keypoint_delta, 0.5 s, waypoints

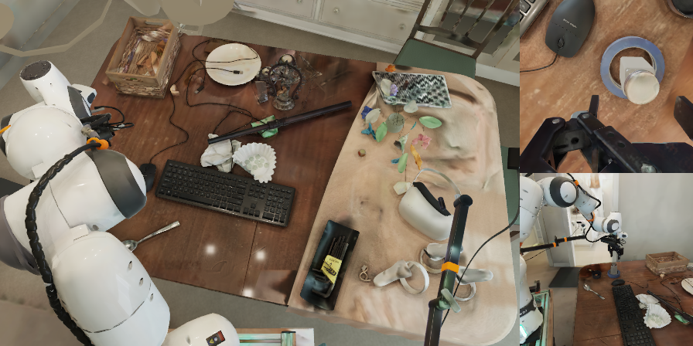R -490 963 573, 0 100 0, -89 1 -45, 70. Camera 1130, 1 89 45, 100 -1 0

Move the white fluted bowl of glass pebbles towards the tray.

R666517533508493527512507504
